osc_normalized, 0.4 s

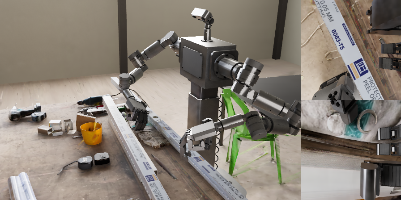R 384 -102 17, 19 1 -98, -38 -92 -8, 49, tips -57 -62 139, -71 -119 138, -48 -138 137, -6 -90 63. L 256 438 100, -29 -6 -96, 95 6 -29, 71, tips -58 73 136, -71 149 129, -51 179 130, -11 105 32. Camera 943 1678 861, -32 -88 -34, -94 34 0

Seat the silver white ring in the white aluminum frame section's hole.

[0.003, 0.004, -0.014, -0.013, -0.001, -0.014, 0.30, -0.005, -0.026, -0.016, 0.015, 0.029, -0.016, 0.015, 0.032, -0.016, 0.000, 0.000, 0.000, 0.000, 0.000, 0.000, 0.000, 0.000, 0.000, -0.13, 0.000, 0.000, 0.000, 0.000, 0.000, 0.000, 0.000, 0.000, 0.000, 0.000, 0.000, 0.000]
